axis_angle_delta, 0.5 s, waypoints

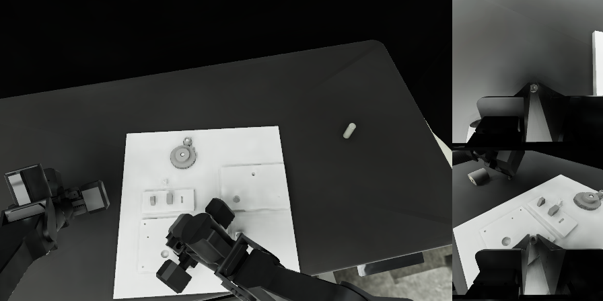R 340 65 32, 55 51 -66, 68 -74 -1, 9. L 474 296 20, 57 6 -82, 10 -100 0, 10. Camera 154 7 758, 44 -10 -89, -21 -98 0

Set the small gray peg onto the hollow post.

right position: 0.0 -0.1 0.2; gripper: 2.2
left position: -0.1 -0.5 1.4; rotation: -0.26 0.63 -0.73 0.4; gripper: 0.1
